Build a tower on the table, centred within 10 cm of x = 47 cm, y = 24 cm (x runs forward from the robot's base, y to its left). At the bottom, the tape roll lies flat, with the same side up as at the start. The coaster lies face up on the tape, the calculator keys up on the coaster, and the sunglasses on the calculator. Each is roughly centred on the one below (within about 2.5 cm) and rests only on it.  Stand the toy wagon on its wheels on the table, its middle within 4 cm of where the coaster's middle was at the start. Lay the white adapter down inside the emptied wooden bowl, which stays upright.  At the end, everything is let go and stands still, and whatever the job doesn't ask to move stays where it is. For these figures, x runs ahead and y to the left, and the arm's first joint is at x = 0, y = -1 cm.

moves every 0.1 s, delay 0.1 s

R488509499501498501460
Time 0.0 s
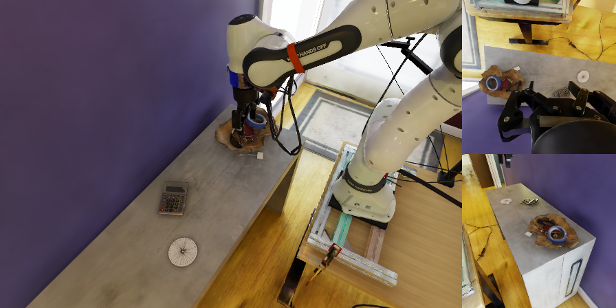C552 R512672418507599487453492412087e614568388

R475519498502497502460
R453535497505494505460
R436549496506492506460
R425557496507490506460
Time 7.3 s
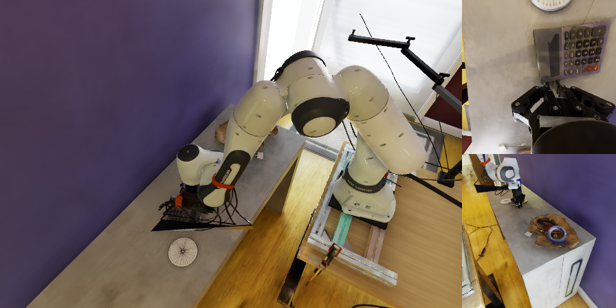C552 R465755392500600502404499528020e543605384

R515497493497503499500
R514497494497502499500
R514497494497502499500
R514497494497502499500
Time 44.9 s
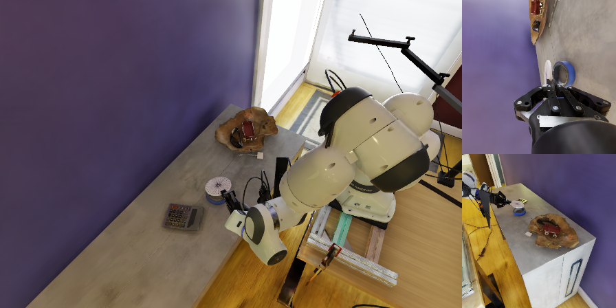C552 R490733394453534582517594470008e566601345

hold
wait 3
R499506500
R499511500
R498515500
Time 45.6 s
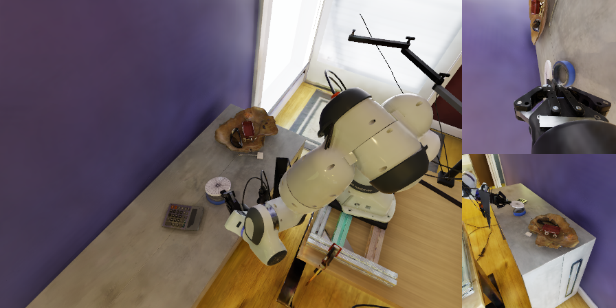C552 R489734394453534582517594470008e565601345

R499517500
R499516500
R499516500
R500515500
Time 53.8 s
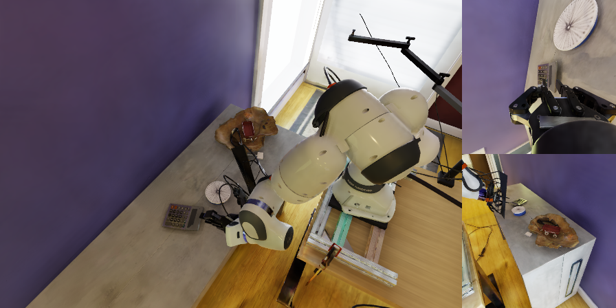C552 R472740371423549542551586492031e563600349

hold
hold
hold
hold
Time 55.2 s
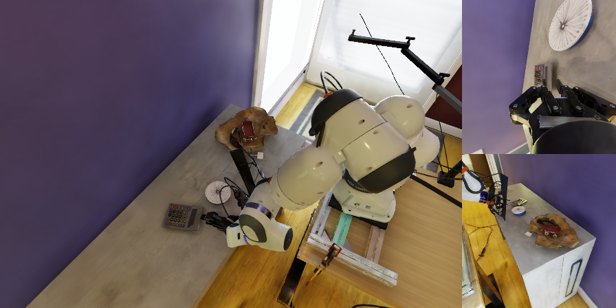C552 R472745372424549542551586491031e561604347

R488514503
R487511504
R487510504
R488509504
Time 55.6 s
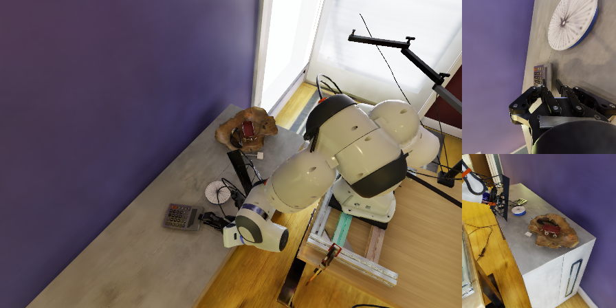C552 R469747373423548542550586491031e559607346

R489508504
R490508504
R490508504
R490508504
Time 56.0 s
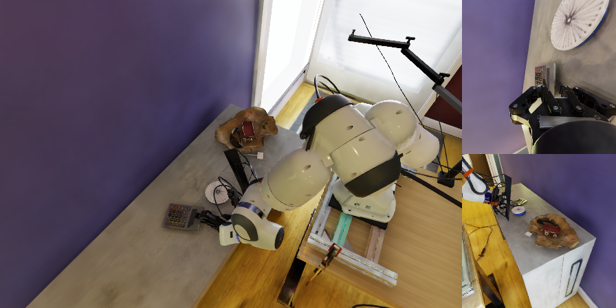C552 R466747374423548542550586491031e557608347

R490507504
R492507502
R494507501
R496507500
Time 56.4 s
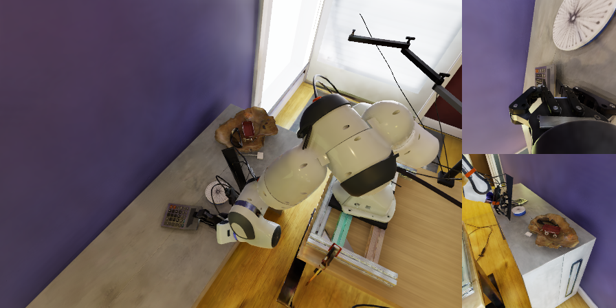C552 R464748376424549542550586490031e556608348

R498506500
R498506500
R498506500
R499506499
R499505499
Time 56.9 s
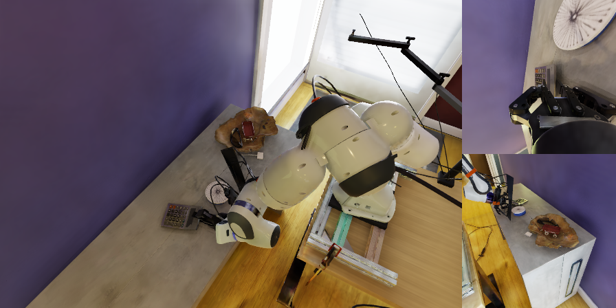C552 R464748376424549542550586491031e556609348

R500503499
hold
hold
hold
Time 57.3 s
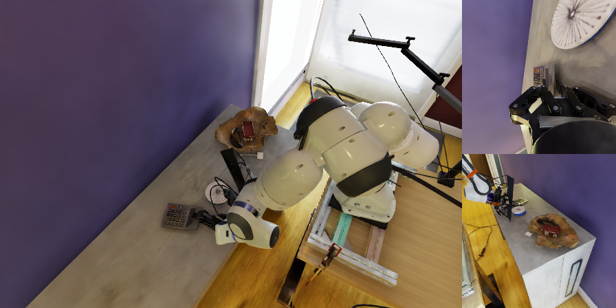C552 R463750376424549542550586490031e555610349

hold
hold
hold
hold
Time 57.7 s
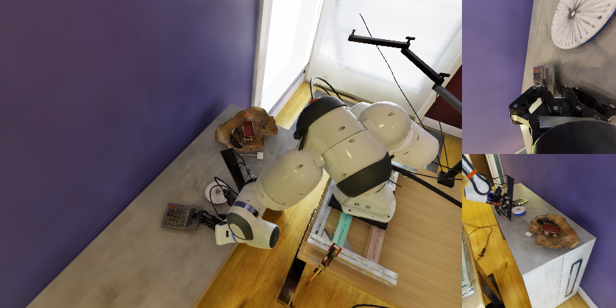C552 R463750375424549542551586491031e555610349

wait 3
R500498500500500500469
R500498500500500500469
R500498500500500500472
R500498500500500500482
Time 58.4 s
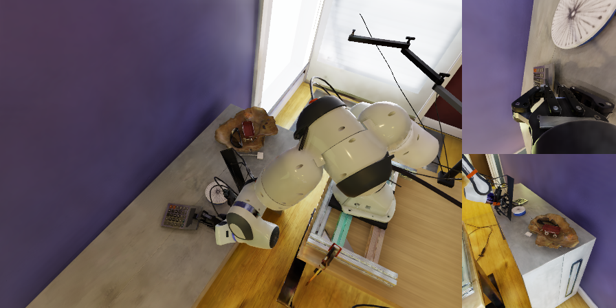C552 R463750375424549542551586491015e555610349

R500498500500500500489
R500498500500500500490
R500498500500500500490
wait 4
R501494501
R501489501
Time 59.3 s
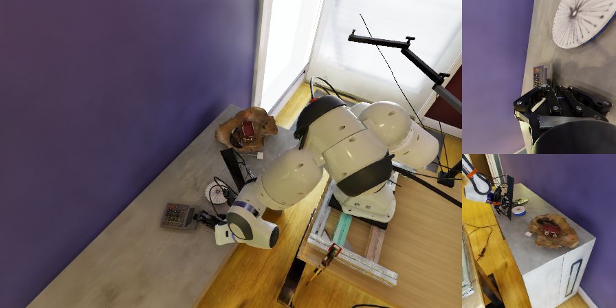C552 R463749375424549542551586491011e555609349

R502475501
R503462502
R511455506500505500490
R518454511500510500490
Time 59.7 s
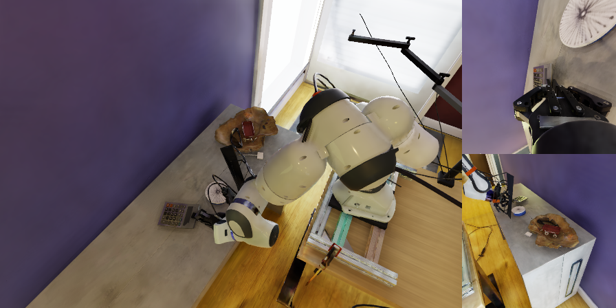C552 R462743375423549542550586492011e557605351

R535468520500521501490
R547482525501530502490
R556493529503536502490
R559500528504538503490
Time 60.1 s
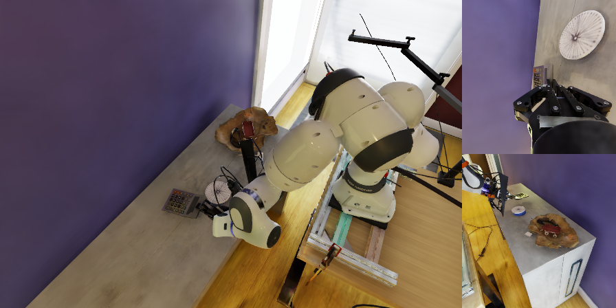C552 R469734380434549556547586480011e561597355

R558502527504537503490
R554502527504536503490
R545502524504530502490
R536503521504525502490
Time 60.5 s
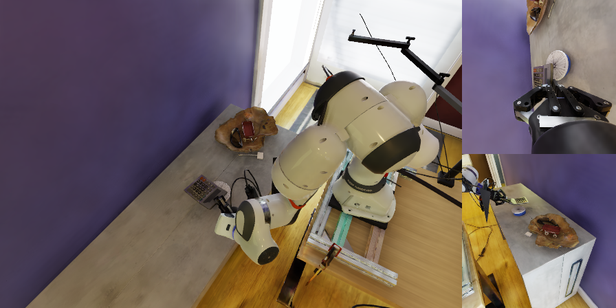C552 R486734388458547578535587466011e563597353

R522503514503517501490
R511504509503510501490
R504503505503506501490
R501503503503504501490
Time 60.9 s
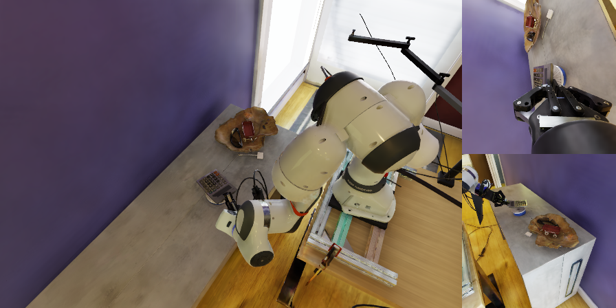C552 R493735391471547583529587461011e562597353

R501503502503503501490
R500503501503503501490
R500503500503502501490
R499503500
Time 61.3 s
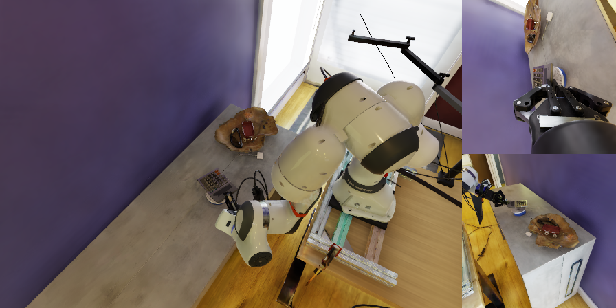C552 R493735392472546585528588461011e562597353

R499502500
hold
hold
R500498499
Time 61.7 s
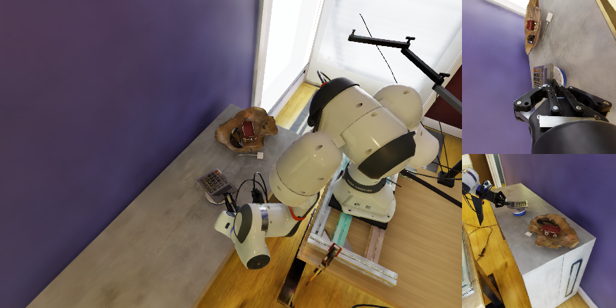C552 R493736392473544586528589463011e561599352

R501498499
R501498500
R501498500
R501498501
